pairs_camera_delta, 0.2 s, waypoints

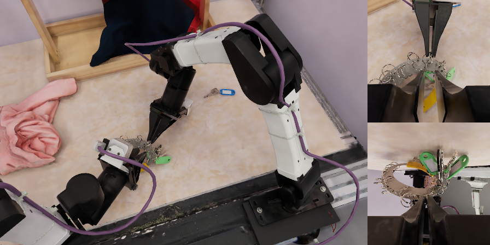R -79 38 743, -37 87 32, 87 45 -21, 6. L -109 76 706, 46 -69 56, 89 40 -24, 16. Camera 724, -1 -52 -85

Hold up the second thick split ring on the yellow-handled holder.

R: position x=+1 y=+0 z=+1 rotation rx=+0.2 ry=+0.0 rz=-0.1 grip=-6 | L: position x=+4 y=-6 z=-2 rotation rx=+0.1 ry=+1.1 rz=+0.4 grip=+1
